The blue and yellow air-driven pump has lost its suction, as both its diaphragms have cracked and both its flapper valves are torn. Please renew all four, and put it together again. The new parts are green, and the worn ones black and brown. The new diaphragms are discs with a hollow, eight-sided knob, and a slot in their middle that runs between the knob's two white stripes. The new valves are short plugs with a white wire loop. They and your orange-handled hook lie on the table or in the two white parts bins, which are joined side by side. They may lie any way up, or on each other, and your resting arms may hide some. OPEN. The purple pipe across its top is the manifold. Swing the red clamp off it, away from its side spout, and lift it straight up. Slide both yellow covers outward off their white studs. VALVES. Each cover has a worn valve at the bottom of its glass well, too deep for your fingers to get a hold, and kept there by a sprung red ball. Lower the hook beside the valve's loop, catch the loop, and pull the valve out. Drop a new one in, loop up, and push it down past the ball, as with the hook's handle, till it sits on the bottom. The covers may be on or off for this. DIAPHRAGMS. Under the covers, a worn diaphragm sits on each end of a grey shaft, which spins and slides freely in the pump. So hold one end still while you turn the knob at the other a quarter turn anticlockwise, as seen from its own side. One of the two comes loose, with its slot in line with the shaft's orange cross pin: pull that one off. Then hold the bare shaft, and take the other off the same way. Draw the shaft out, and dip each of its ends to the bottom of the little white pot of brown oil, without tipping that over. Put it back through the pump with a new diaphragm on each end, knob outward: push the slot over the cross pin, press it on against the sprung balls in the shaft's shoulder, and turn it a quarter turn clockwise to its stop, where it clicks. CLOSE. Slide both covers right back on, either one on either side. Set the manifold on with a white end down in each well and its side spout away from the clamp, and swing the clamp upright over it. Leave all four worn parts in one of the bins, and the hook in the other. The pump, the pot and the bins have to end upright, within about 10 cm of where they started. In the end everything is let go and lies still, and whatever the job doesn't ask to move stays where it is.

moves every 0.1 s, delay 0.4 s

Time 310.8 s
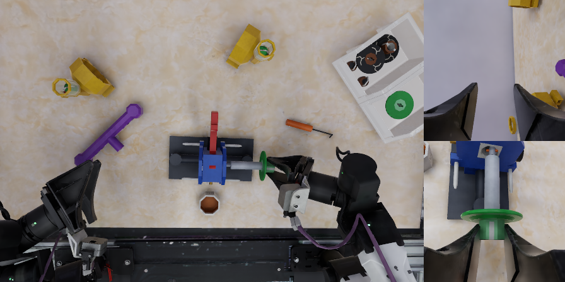C597 R535672215412543519508474596028 L448645221584511553499598482045

R499498498503498501490
R500499498503497501490
R500499498503497501490
R500499498502498501490
R500499497
R499499497
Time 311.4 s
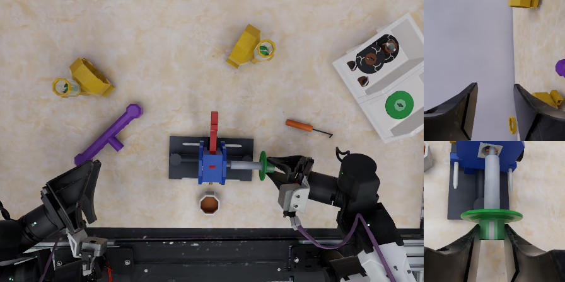C597 R535672215412543519508474596028 L448645221584511553499598482045

R499499497
R500499497
R500499497
R499499497
R500499497
R500499498
R500499498
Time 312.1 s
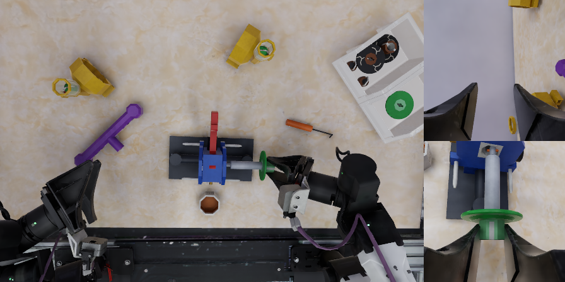C597 R535672215412543519507473596028 L448645221584511553499598482045

hold
hold
R501500498
R503501497
R503501498
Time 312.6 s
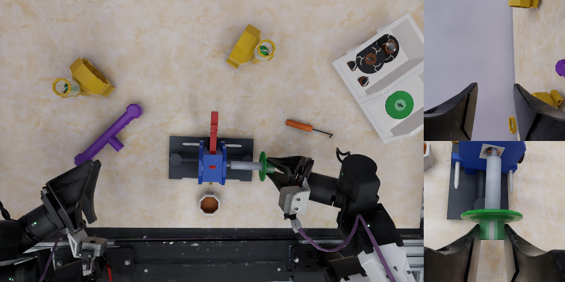C597 R534672215411542518507472596028 L448645221584511553499598482045

R502502498
R503503499
R504505501499502497490
R504505501499502497490
R504505501499502497490
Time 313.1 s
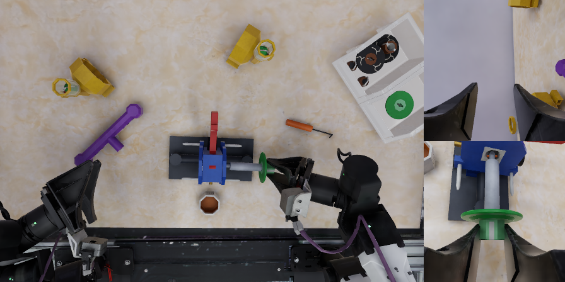C597 R534671214410540517505472596028 L448645221584511553499598482045

R504504501499502497490
R504504501499502498490
R504504501499502498490
R503503502
R502503501
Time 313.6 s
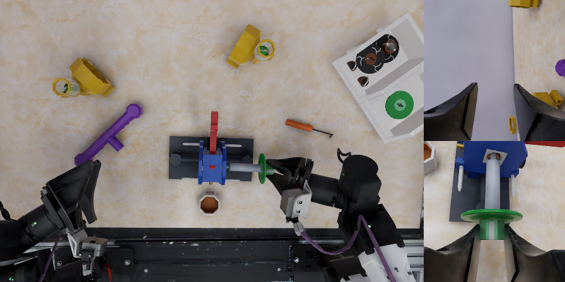C597 R534671214410540517505471596028 L448645221584511553499598482045

R502502502
R502501502
R501501502
hold
hold
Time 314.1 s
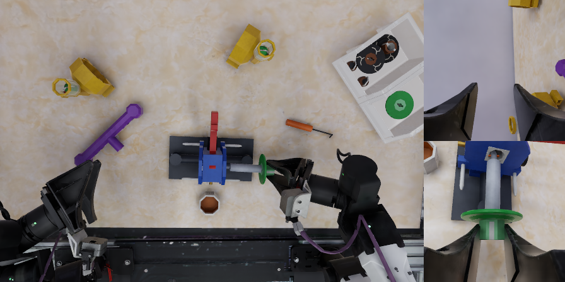C597 R534672213410541517505473596028 L448645221584511553499598482045

hold
hold
hold
R500498502
R500496503
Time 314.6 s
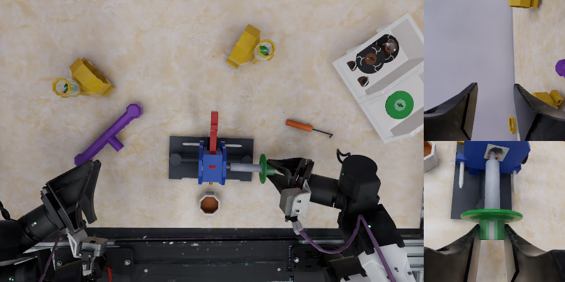C597 R535672213411542517505473596028 L448645221584511553499598482045

R500496503
R500496503
R500496503
R500496503
R500496503
R499496503
R499496503
R499497503
R499498502
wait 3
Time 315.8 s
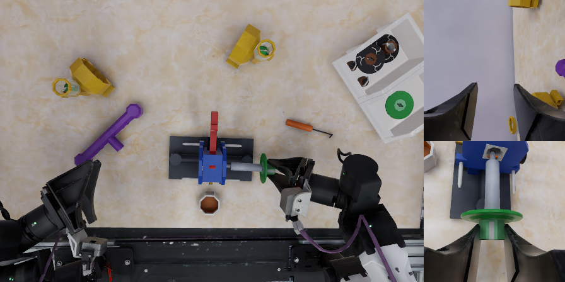C597 R535672214411542517506472596028 L448645221584511553499598482045

hold
R498501499
R497501499
R495501499
R495501500
R493501500
R492502499
R494503498
R496503498
R497504498
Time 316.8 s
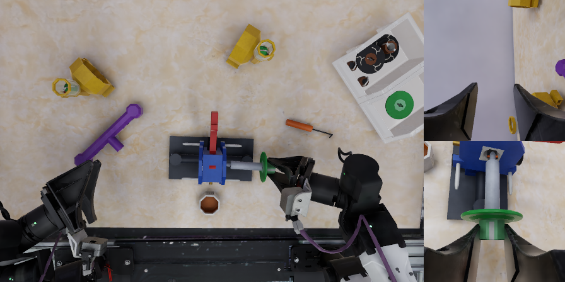C597 R534671215411542518506471596028 L448645221584511553499598482045

R497504498
R497504498
R498504498
R499504498
R500503498
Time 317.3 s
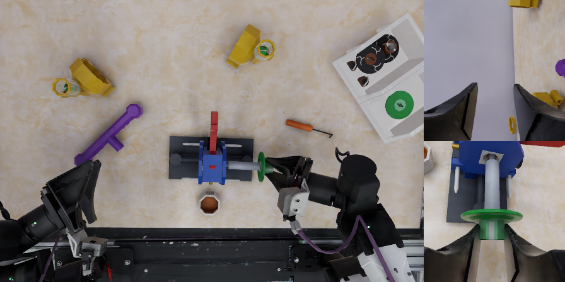C597 R533671215411542518506471596028 L448645221584511553499598482045

R500503498
R500503498
R500503498
R500502498
hold
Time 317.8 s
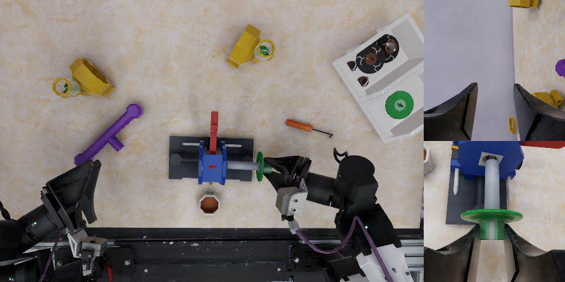C597 R533671215411541518506471596028 L448645221584511553499598482045

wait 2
R498500499
R496500499
R494500499
R493500500
R493500502
R492500501
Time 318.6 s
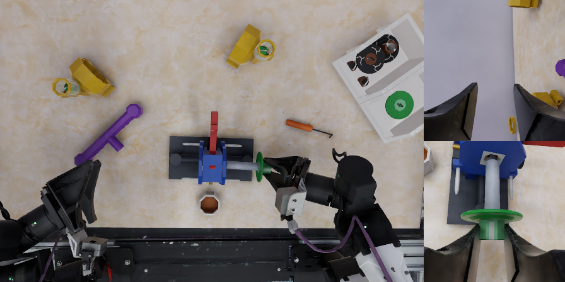C597 R532672214411542518506472596028 L448645221584511553499598482045

R494500501
R497500501
hold
hold
hold
